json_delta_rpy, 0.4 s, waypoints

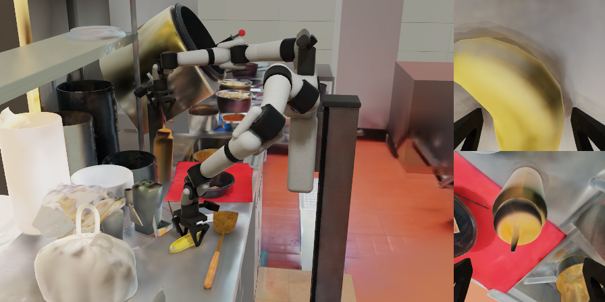R 551 -199 428, 1 0 -100, 68 -73 0, 89. L 333 309 145, 0 0 -100, -76 65 0, 71. Camera 23 1727 978, 13 -93 -34, -99 -13 0

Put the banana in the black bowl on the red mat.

{"right": {"position": {"x": -0.1, "y": 0.1, "z": 0.1}, "grip": 1.00}, "left": {"position": {"x": 1.3, "y": 0.3, "z": -0.2}, "rotation": {"roll": 0.2, "pitch": -0.2, "yaw": 0.3}, "grip": 0.74}}
